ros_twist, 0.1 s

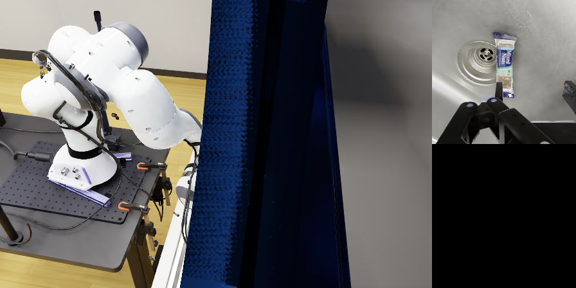R 547 -164 208, 25 11 -96, -69 72 -9, 70. Camera 572 -828 1223, -13 73 -68, 98 18 0

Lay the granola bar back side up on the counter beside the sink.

twist: {linear: {x: 0.033, y: -0.013, z: -0.063}, angular: {x: 0.15, y: -0.07, z: 0.02}}
gripper: {position: 0.064}
